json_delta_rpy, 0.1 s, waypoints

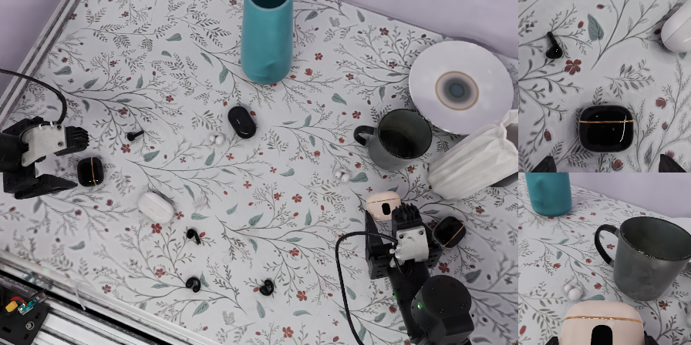R 375 -160 78, 81 48 -33, 54 -84 10, 54. L 259 361 69, 27 -41 -87, -84 -55 1, 69. Camera 185 -14 757, 25 10 -96, 37 -93 0

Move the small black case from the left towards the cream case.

{"right": {"position": {"x": -10.6, "y": -2.4, "z": -15.6}, "rotation": {"roll": 0.6, "pitch": 4.2, "yaw": 2.3}, "grip": 0.52}, "left": {"position": {"x": -0.1, "y": -0.8, "z": 0.2}, "rotation": {"roll": -0.1, "pitch": 0.0, "yaw": 0.3}, "grip": 0.75}}
